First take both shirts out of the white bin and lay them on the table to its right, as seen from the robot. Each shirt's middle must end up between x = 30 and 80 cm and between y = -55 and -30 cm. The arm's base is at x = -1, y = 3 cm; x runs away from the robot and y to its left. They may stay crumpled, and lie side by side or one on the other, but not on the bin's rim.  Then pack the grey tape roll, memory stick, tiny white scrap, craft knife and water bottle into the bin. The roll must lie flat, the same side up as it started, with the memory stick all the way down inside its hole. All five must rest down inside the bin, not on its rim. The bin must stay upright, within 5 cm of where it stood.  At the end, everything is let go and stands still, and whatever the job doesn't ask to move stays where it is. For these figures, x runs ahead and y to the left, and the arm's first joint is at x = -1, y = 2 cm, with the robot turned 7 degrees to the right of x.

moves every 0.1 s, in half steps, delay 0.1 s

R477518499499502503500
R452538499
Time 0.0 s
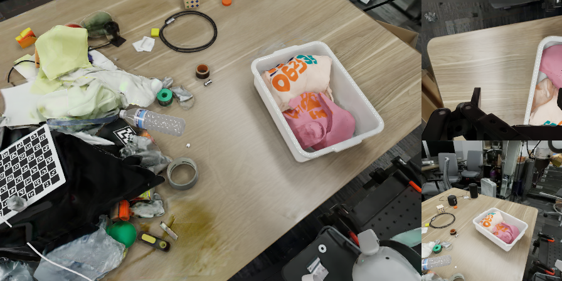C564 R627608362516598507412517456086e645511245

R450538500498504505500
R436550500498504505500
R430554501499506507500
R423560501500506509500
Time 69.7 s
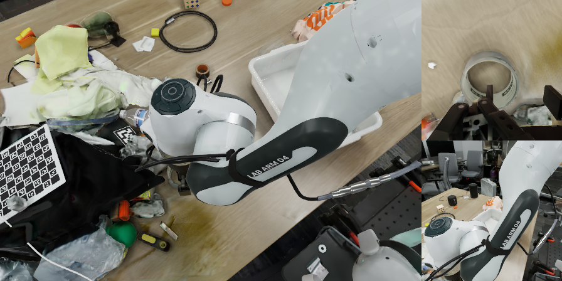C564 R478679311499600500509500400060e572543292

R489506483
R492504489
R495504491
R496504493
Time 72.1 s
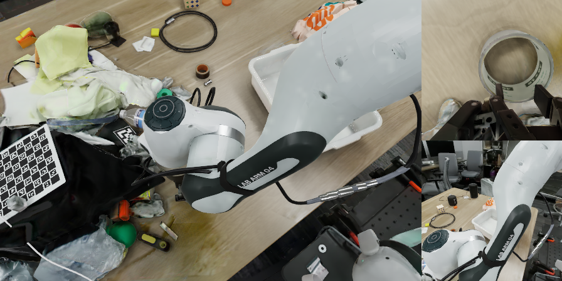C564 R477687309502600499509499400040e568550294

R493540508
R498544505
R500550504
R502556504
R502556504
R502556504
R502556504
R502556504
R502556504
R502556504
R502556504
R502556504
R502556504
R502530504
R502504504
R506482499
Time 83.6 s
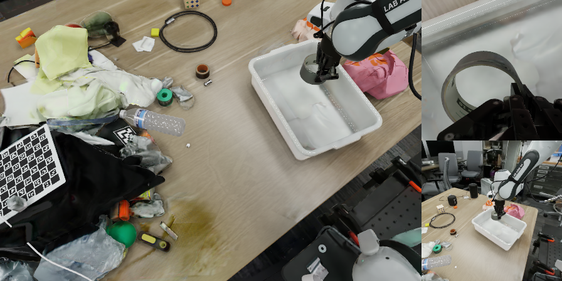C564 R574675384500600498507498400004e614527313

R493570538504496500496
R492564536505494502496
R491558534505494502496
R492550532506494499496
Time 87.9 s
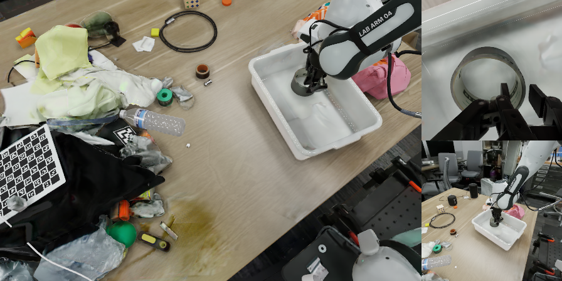C564 R572683390500600502510502400028e611534319

R462346416496520500500
R447390401493524499500
R439430396493524499500
R438460402493522499500
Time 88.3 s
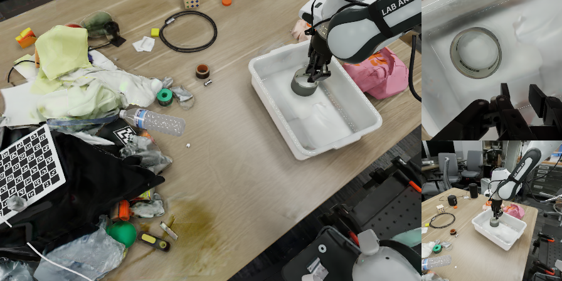C564 R563665379500600503501503400028e612523307

R456478426493518499500
R457486432494518501500
R453486434496520500500
R440486428496522500500
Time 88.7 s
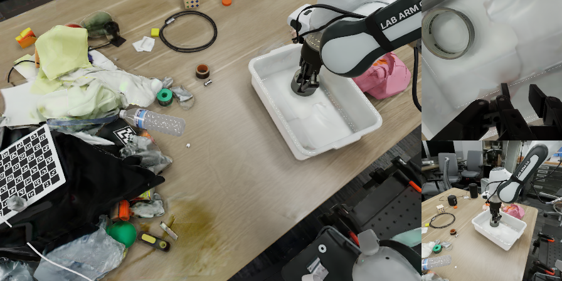C564 R556664371500600502495502400028e610521303

R449486439496518500500
R446486438496518500500
R448486437497518499500
R441486432497520499500
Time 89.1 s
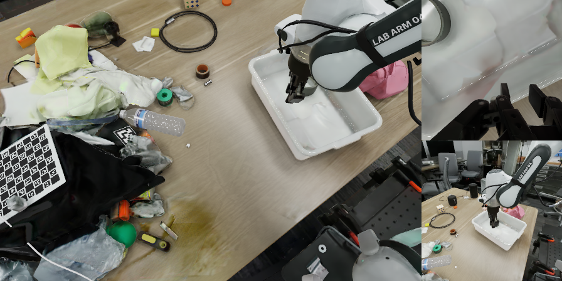C564 R545664361500600501486501401028e607521300

R453486442497516499500
R452488440497516499500
R452492440497518499500
R444494435499520498500
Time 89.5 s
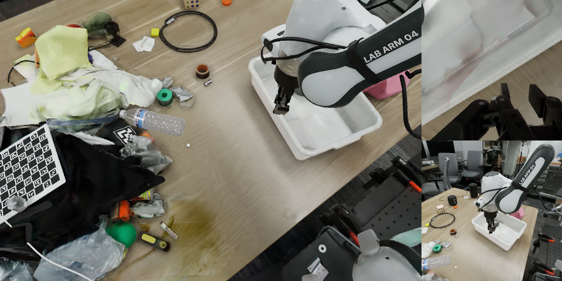C564 R538664353500600501480500402028e605521298

R454494445499516498500
R452500444499516498500
R449504443499516498500
R440508439499518498500
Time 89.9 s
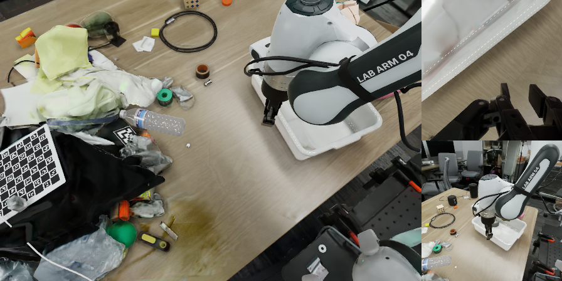C564 R529664343500600501472500404028e601521295

R448508451499516498500
R444514451499516498500
R439516454500516500500
R429520448500518500500
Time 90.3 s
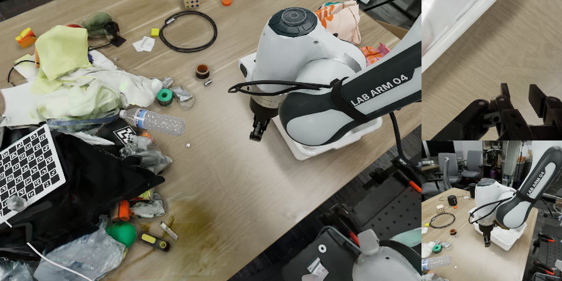C564 R523666335500600500466500406028e598522293

R437518459500516500500
R436520457498516501500
R433522456500518500500
R428524450500518500500
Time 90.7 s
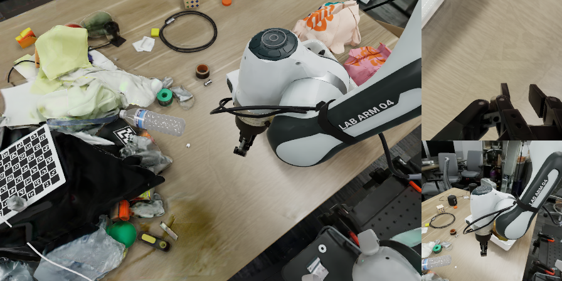C564 R514669325500600500459500409028e593524292

R437520459500514500500
R434522458499516498500
R432522457499518498500
R427524453499518498500
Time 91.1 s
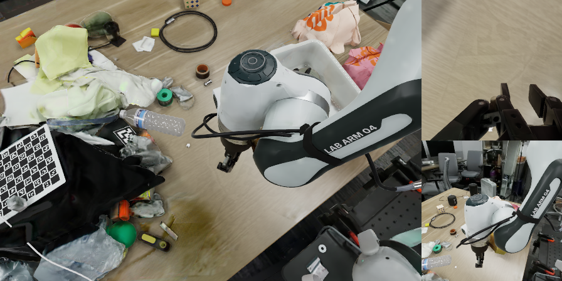C564 R506671318499600500453499411028e588526290

R439520463501516497500
R438520461501516497500
R435520460501518497500
R429520452501518497500
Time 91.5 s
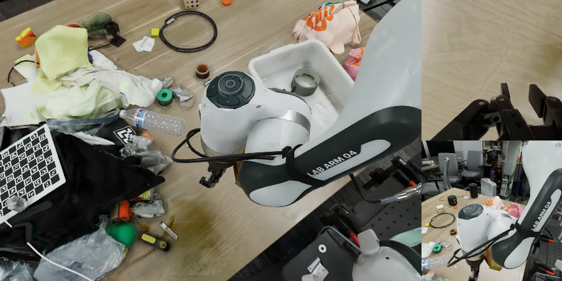C564 R496674308498600500446499416028e582530288

R442518463500516496500
R439518463502516495500
R436516462501518493500
R428516455501518493500
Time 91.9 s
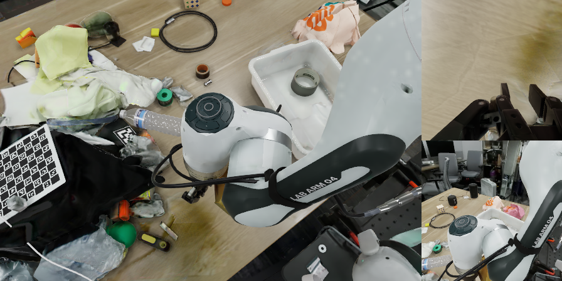C564 R489676301497600500441498419028e577534286

R439514463501514493500
R438516461501512493500
R435518460501510493500
R426518456501508493500
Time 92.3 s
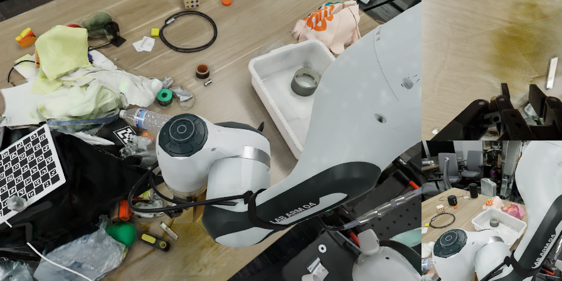C564 R479678292498600500437498422028e572539282

R438516465502506495500
R444526469502504495500
R454534477502504495500
R458538482501504493500
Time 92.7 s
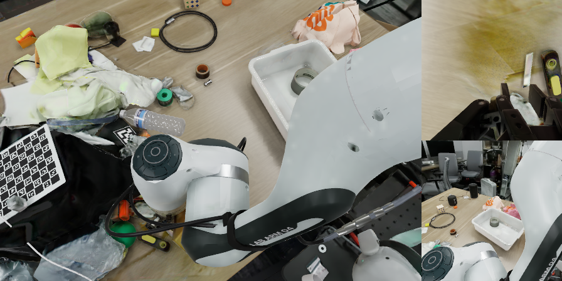C564 R472680287497600500437498422028e567543280

R463536486501504493500
R467530489501504493500
R477520494502504495500
R484518500502504495500
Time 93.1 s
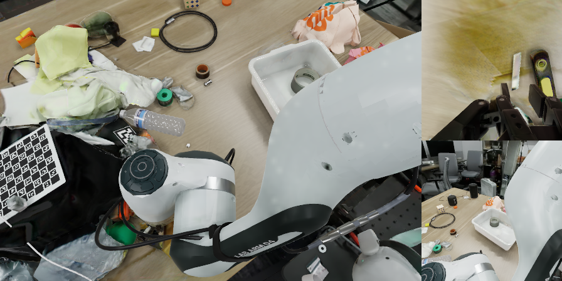C564 R467685283498600499437498423028e564548279

R490518503502504495500
R494520506502504495500
R494520506502504495500
R494522506502502495500
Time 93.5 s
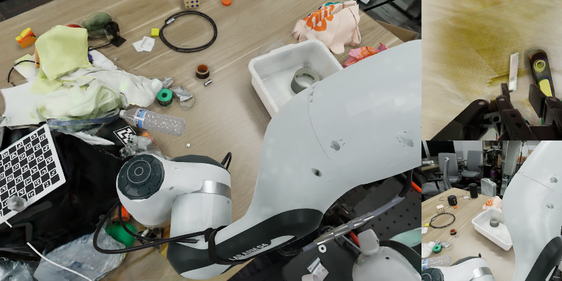C564 R467688283498600499436498423028e562551279

R491520505
R491514505
R491508505
R493504504
